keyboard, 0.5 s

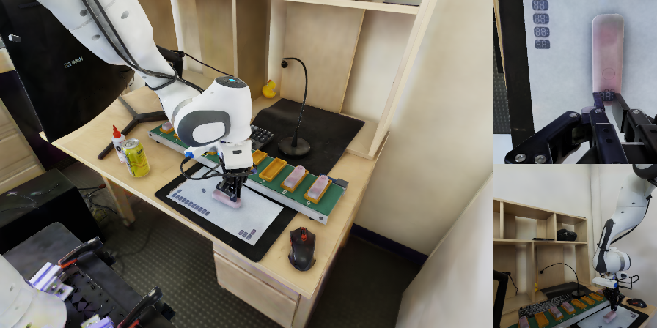R -37 580 554, -1 100 -1, 57 2 82, 16. Camera 632, -1 64 77, 100 1 0

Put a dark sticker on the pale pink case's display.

> x16
